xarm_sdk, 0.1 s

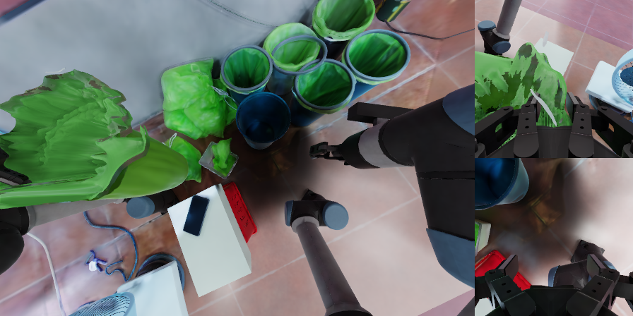R 221 -332 488, 0 0 -100, -20 -98 0, 85. L 139 314 711, -55 -45 -71, -75 63 18, 33. Camera 164 -107 895, 14 11 -98, 1 -99 -11
right.set_servo_cartesian([221.1, -332.3, 487.7, 180.0, -0.1, -11.6])
right.set_gripper_position(849)
left.set_servo_cartesian([138.9, 314.3, 711.4, 165.7, -43.0, -120.2])
left.set_gripper_position(327)

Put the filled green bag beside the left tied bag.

right.set_servo_cartesian([221.3, -332.2, 488.0, 179.9, -0.2, -11.6])
left.set_servo_cartesian([151.9, 327.9, 704.8, 166.2, -42.3, -118.4])
left.set_gripper_position(3)
